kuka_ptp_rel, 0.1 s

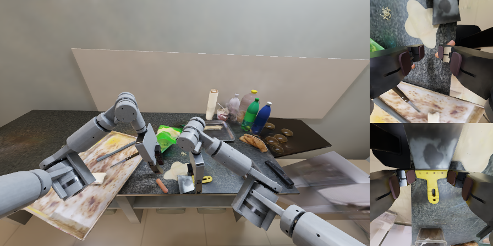R joints 151 -111 34 65 41 -116 147, 461 -89 14, 1 -7 -100, 99 13 0, 79. L joints -139 -90 141 -95 -50 110 19, 502 121 95, 0 -22 -97, -100 -1 0, 50. Torso joints 342. Base. Camera 61 1 760, 80 -2 -60, 0 -100 4

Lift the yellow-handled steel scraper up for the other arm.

R: GRIP(77.5)
L: GRIP(54.3)
